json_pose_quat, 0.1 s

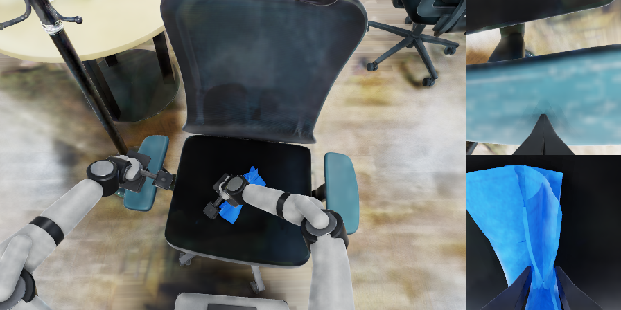R 471 22 34, 14 -12 -98, 62 78 -1, 19. L 429 294 228, 17 3 -99, -96 23 -16, 0. Camera 44 7 1123, 48 2 -88, 7 -100 1
{"right": {"position": [0.471, 0.022, 0.034], "rotation": [0.086, 0.329, 0.940, -0.036], "gripper": 0.019}, "left": {"position": [0.429, 0.294, 0.228], "rotation": [0.074, -0.617, 0.782, -0.041], "gripper": 0.000}}

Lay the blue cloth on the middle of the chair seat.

{"right": {"position": [0.469, 0.024, 0.033], "rotation": [0.083, 0.326, 0.941, -0.033], "gripper": 0.046}, "left": {"position": [0.425, 0.291, 0.216], "rotation": [0.067, -0.613, 0.786, -0.035]}}
